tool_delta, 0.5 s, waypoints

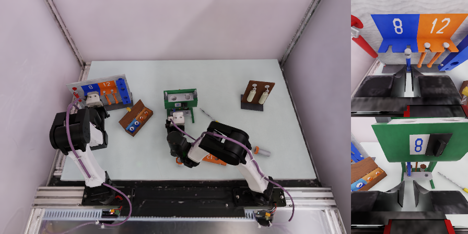R -17 894 519, -7 7 100, 100 0 7, 26. L -375 882 597, -21 14 97, 98 0 21, 10. Camera 960, -1 86 51, 100 1 0

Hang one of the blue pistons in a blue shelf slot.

R501499500500500500501 L501502506499500500490
